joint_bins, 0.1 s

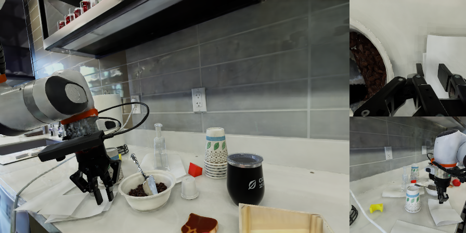R joints 7 -17 29 -170 -10 153 -4, 285 142 26, 11 -20 -97, -72 65 -21, 24. Camera 121 -318 274, 70 71 -9, 71 -70 -7

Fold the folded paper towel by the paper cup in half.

126 130 129 128 125 130 129 74
